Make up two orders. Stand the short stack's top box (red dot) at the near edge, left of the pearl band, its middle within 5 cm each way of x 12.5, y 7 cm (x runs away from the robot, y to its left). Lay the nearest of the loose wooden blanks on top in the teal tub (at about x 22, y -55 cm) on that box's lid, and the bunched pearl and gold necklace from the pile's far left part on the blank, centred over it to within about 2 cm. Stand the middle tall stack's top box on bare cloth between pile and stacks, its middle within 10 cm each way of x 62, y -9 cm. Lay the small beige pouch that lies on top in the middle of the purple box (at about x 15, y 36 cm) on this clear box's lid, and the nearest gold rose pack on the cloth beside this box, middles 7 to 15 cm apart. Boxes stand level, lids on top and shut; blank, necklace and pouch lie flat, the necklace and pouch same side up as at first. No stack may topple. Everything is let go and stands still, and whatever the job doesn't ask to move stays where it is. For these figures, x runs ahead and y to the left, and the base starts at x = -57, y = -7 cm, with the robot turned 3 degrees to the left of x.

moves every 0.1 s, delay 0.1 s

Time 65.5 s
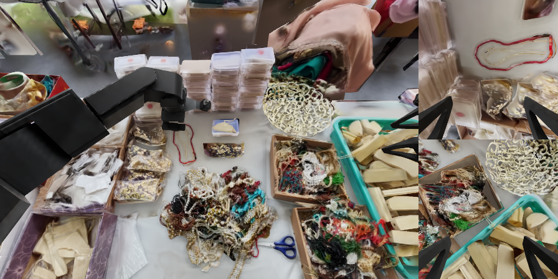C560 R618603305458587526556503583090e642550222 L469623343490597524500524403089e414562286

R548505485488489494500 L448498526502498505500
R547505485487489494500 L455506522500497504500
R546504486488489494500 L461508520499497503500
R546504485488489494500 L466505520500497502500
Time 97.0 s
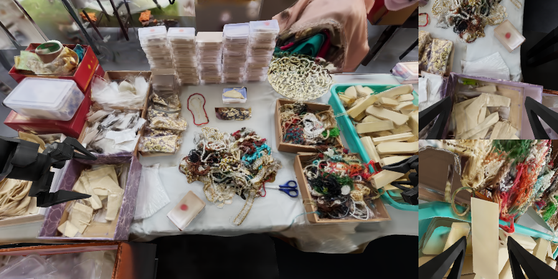C560 R631635296478590538453456577051e645524242 L427608286556582509515500401093e367514242

hold
hold
R500500500501499501460
R499500500501499501460
R502501499499501499464
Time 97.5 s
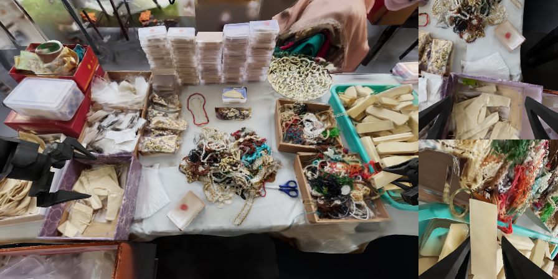C560 R631635296477589538453455576029e645524242 L427608286556582509515500401093e367514242

R500499501500500500472
R499499501501500500472
R499499501500500500472
hold
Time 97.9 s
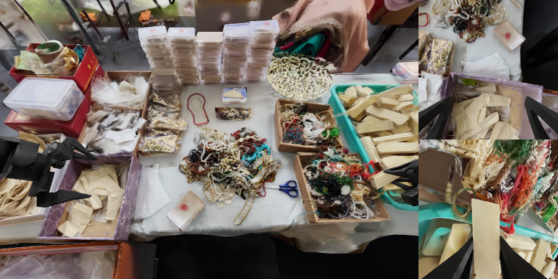C560 R631635296477590538453455576029e645524242 L427608286556582509515500401093e367514242

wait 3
R499492500
R499484498
R500478498497501501490
R501472501496503501490
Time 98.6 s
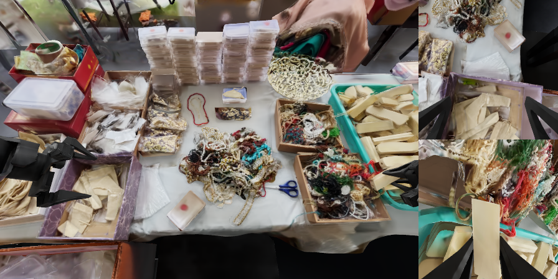C560 R629635293477592532452461579029e645522241 L427608286556582509515500401093e367514242

R503471508494505501490
R498474510492505502490
R497476512492506502490
R495477511490505503490
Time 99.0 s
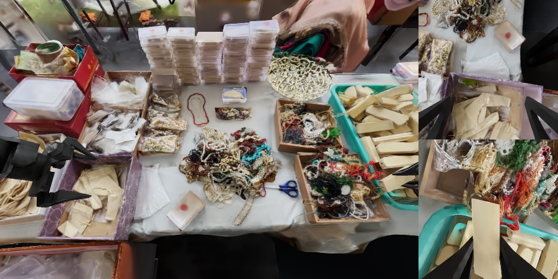C560 R631628291479596517460476588029e646519240 L427608286556582509515500401093e367514242

R495478511491505502490
R494481515492505502490
R494483513492504503490
R498484513493505502490
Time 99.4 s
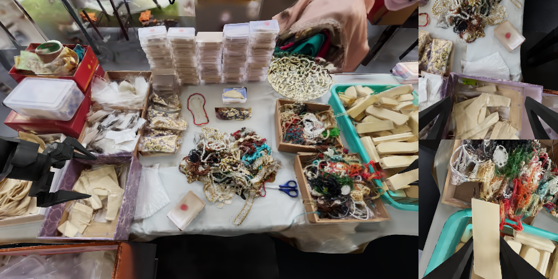C560 R629622290477597497467495594029e645519242 L427608286556582509515500401093e367514242

R501485512495505501490
R501487512496504501490
R500491511
R501494512503501500490
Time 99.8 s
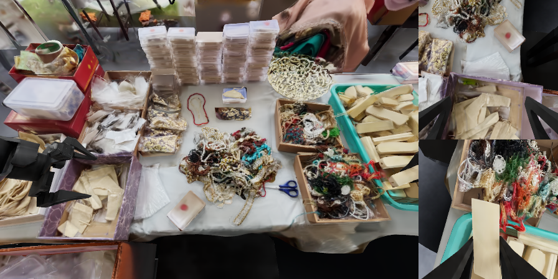C560 R628620291475596489470503595029e645520245 L427608286556582509515500401093e367514242

R502494508503501500490
R503494508503501500490
R503494507503501500490
R503494507503501500490
R503494505
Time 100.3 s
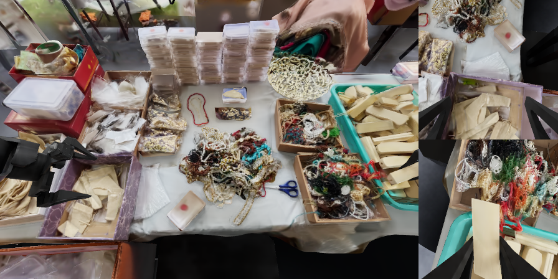C560 R628619293475596491470501595029e645520245 L427608286556582509515500401093e367514242

R501496504
R501497502
hold
hold
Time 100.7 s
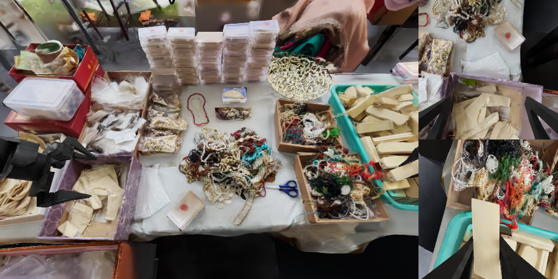C560 R628619294475597493472500596029e645520245 L427608286556582509515500401093e367514242

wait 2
R486499498500501501490
R471499496500501502490
R451501491499499504490
R438503486497499505490
R433505482496498505490
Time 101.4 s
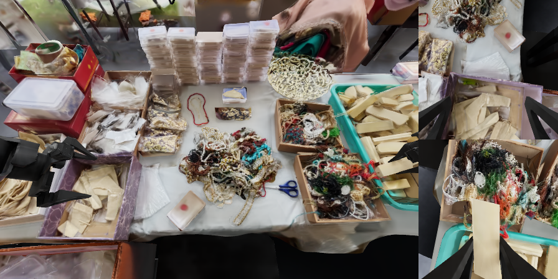C560 R612617293473596495478499598029e644522246 L427608286556582509515500401093e367514242

R428505485497498506490
R426506485498497507490
R428506483497497506490
R429506481497497505490
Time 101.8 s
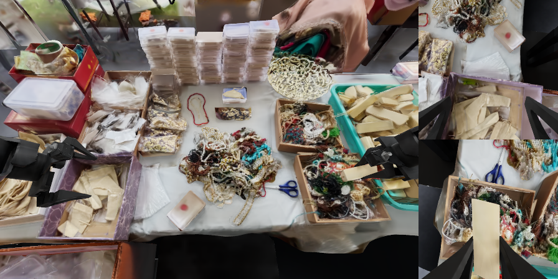C560 R591618291468595495482499598029e643527250 L427608286556582509515500401093e367514242

R428506481498496505490e490532517
R428507477496494505490e486536520
R427507478497493505490
R427506482499493504490
